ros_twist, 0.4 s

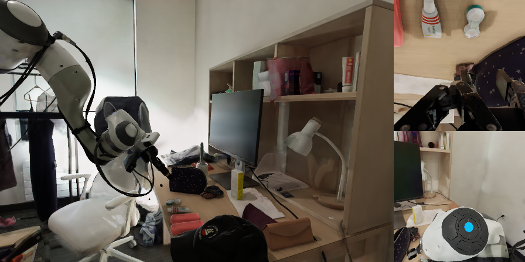R 593 268 132, 60 -9 -79, 15 99 0, 41. Camera 243 -501 432, 54 83 -12, 84 -54 1

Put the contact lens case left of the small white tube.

twist: {linear: {x: 0.000, y: 0.000, z: 0.000}, angular: {x: 0.00, y: 0.00, z: 0.00}}
gripper: {position: 0.041}
